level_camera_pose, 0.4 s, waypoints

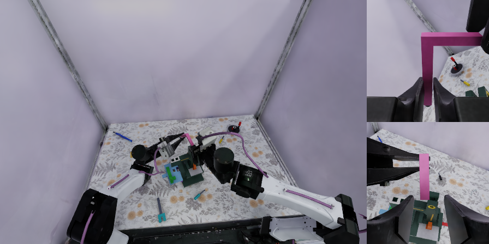R 37 538 386, -51 11 86, 85 -10 52, 43. L -13 557 454, 89 -28 36, 45 64 -62, 12. Camera 879, -1 72 70, 100 2 0
R509634347449511586585490552043 L497639363589472536545564438012

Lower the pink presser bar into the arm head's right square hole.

R506632350449509585585491552042 L497639363589472536545564438000
